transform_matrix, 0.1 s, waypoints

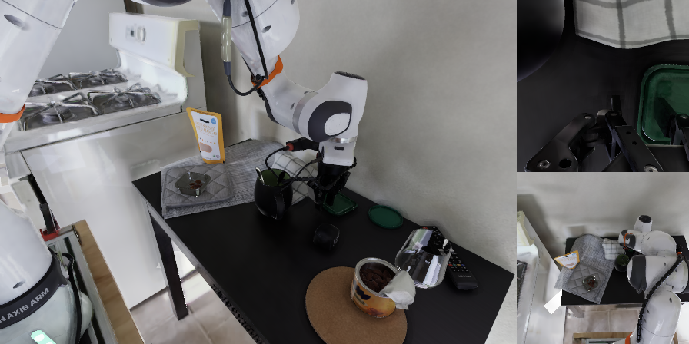R 636 -81 23, -3 1 -100, 99 -10 -3, 40. Camera 112 -426 507, 54 65 -54, 77 -64 0
matrix: 0.098 0.995 -0.028 0.636 0.995 -0.098 0.011 -0.081 0.008 -0.029 -1.000 0.023; gripper: 0.040

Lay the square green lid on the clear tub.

matrix: 0.087 0.996 -0.008 0.643 0.996 -0.087 -0.002 -0.085 -0.003 -0.008 -1.000 0.016
